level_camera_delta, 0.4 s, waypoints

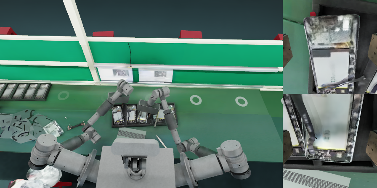R 9 1152 586, -24 97 2, 96 24 -13, 78. L -200 1144 655, -21 98 -3, 96 22 20, 78. Camera 1217, -1 83 56, 100 1 0

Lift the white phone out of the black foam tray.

R497512495500500500499 L500519493502493502500
